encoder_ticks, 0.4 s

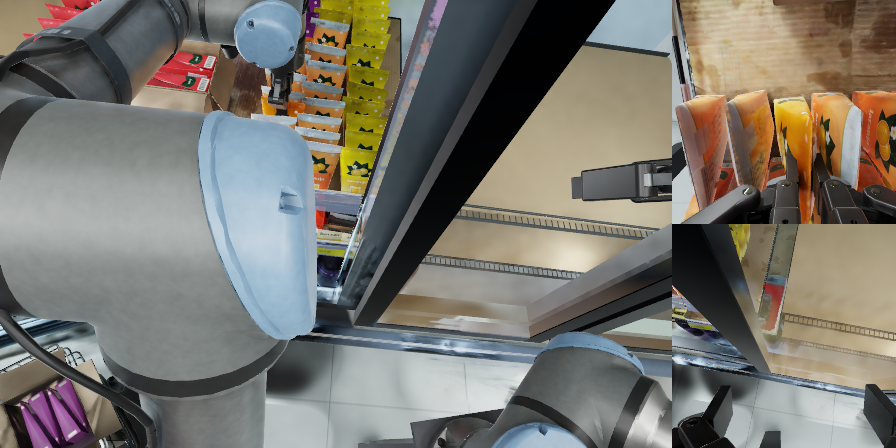R joints -51 -34 -115 -100 72 36, 262 -314 675, 47 -3 -88, -2 -100 2, 87. L joints -101 -122 -80 -68 90 -86, 650 -10 381, 0 0 -100, 96 -27 0, 12. Camera 76 35 1007, 44 -16 -88, -14 -98 11
1471,1667,744,908,2863,2458,87,902,664,1133,1273,3073,1069,12

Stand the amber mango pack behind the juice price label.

1471,1667,744,908,2863,2458,87,904,677,1155,1237,3074,1071,0
